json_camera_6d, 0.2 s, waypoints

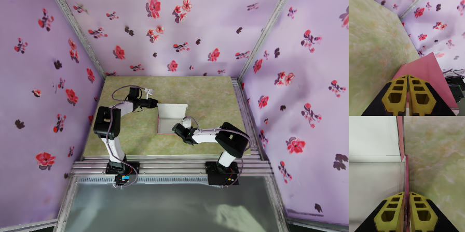R 77 85 1020, 1 -25 97, 100 1 -1, 6. L -95 -83 981, 95 1 32, 32 6 -95, 0. Camera 951, 1 -50 -87
{"right": {"position": [0.077, 0.085, 1.020], "rotation": [0.005, -0.969, -0.245, 1.000, 0.007, -0.010], "gripper": 0.006}, "left": {"position": [-0.095, -0.083, 0.981], "rotation": [0.031, -0.998, -0.052, 0.317, 0.059, -0.947], "gripper": 0.000}}

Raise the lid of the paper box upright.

{"right": {"position": [0.078, 0.085, 1.020], "rotation": [0.005, -0.969, -0.245, 1.000, 0.007, -0.010], "gripper": 0.003}, "left": {"position": [-0.095, -0.071, 0.985], "rotation": [0.005, -0.999, 0.045, 0.358, -0.041, -0.933], "gripper": 0.000}}
